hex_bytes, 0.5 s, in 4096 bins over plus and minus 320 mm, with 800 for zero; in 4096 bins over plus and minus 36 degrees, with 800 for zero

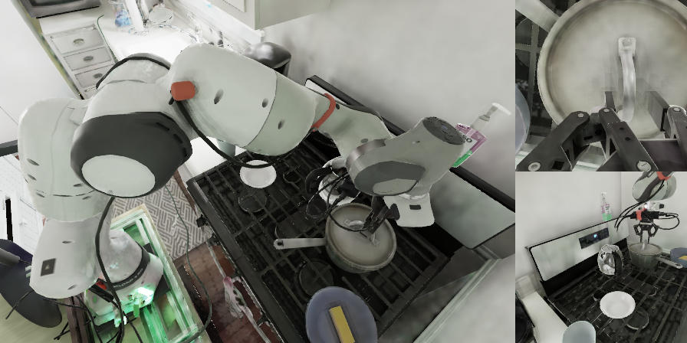R 300 610 293, -1 100 -1, 68 2 74, 39. Camera 793, 0 78 62, 100 0 0

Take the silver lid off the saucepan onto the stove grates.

8008028008008008008BF
